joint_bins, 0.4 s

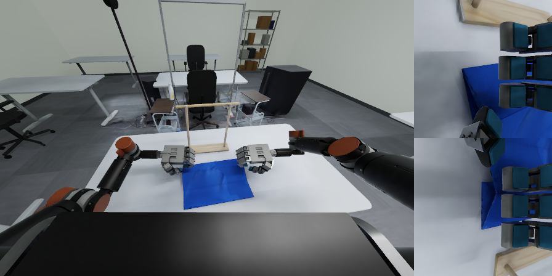R joints -29 75 126 16 -131 -94 31, 514 -250 70, 20 5 -98, -50 -85 -15, 8, tips -98 -72 131, -85 -89 119, -58 -103 113, -33 -117 108. L joints 35 86 104 46 80 82 94, 506 134 70, 21 -5 -98, 51 -85 15, 7, tips -98 74 130, -83 89 116, -56 102 111, -29 114 101. Torso joints 513. Base. Head 0 43. Camera 122 -2 707, 72 0 -70, 0 -100 0

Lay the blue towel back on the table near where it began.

119 129 129 122 129 125 118 14 128 128 128 128 128 128 128 128 128 128 128 128 132 128 129 125 127 127 140 12 128 128 128 128 128 128 128 128 128 128 128 128 128 128 128 128 128 128
